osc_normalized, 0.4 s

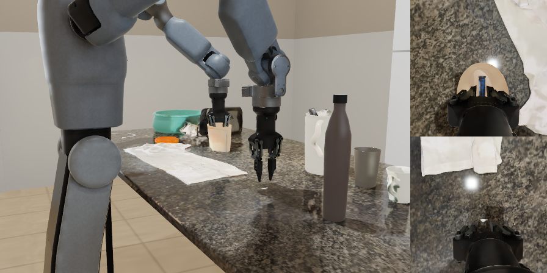R 392 -355 33, 0 -1 -100, 100 1 0, 32. L 530 155 29, -3 -12 -99, -97 23 0, 25. Camera -231 -1257 331, 44 88 -17, 90 -44 0

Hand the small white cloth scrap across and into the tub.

[0.000, 0.016, -0.041, 0.000, 0.000, 0.000, 0.40, -0.002, 0.004, -0.006, 0.000, 0.000, 0.000, 0.52]
